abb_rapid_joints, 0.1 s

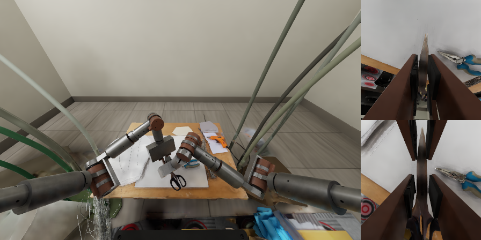R joints -48 101 45 -86 12 97 30, 517 56 80, 35 24 -90, 55 -84 -1, 18. L joints -133 -98 131 -77 -41 110 -100, 562 86 75, -21 -16 -96, 57 -82 1, 12. Torso joints 0. Base. Camera 152 2 699, 79 0 -61, 0 -100 0
T_ROB_R: MoveAbsJ [-48.5,100.9,44.9,-85.5,12.4,97.5,30.3], vmax, fine, tool0;
T_ROB_R: g_MoveTo 17.9;
T_ROB_L: MoveAbsJ [-132.6,-98.1,131.3,-77.1,-41.0,109.8,-99.6], vmax, fine, tool0;
T_ROB_L: g_MoveTo 11.8;
Set_torso [0.0];
Set_base [0.0,0.0,0.0];

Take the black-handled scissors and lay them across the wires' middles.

T_ROB_R: MoveAbsJ [-48.5,100.9,44.9,-85.7,12.4,97.5,30.1], vmax, fine, tool0;
T_ROB_R: g_MoveTo 37.2;
T_ROB_L: MoveAbsJ [-132.6,-98.1,131.3,-77.1,-40.9,110.0,-99.7], vmax, fine, tool0;
T_ROB_L: g_MoveTo 0.0;
